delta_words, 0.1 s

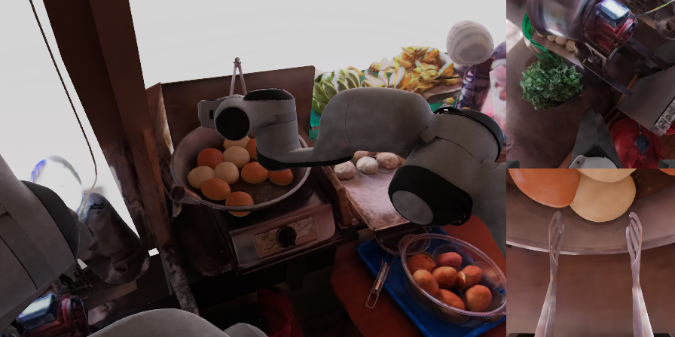R -38 668 976, 1 46 89, -100 2 0, 60. L -307 576 342, 1 100 0, 50 0 87, 78. Camera 983, 0 67 74, 100 0 0

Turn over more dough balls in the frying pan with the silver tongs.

R left 9 down 3 away 12 tipnear 2 ccw 1 tipleft 1 close 1 L right 0
